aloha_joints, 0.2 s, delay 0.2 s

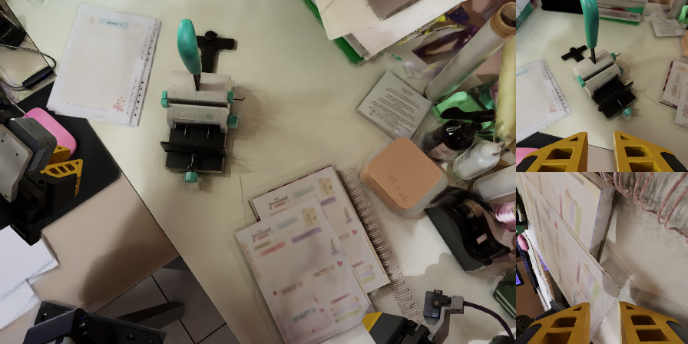R joints -46 80 19 -55 -48 -29, 132 -189 27, 32 73 -60, -31 -52 -80, 15. L joints 35 53 58 -62 46 47, 234 250 253, 73 -37 -58, -45 -89 1, 13. Camera 156 4 758, 23 5 -97, 23 -97 0
[0.619, 0.930, 1.020, -1.085, 0.809, 0.822, 0.14, -0.799, 1.396, 0.334, -0.965, -0.836, -0.512, 0.17]

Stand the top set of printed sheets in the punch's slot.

[0.619, 0.930, 1.020, -1.085, 0.809, 0.822, 0.14, -0.781, 1.385, 0.336, -0.908, -0.838, -0.483, 0.16]
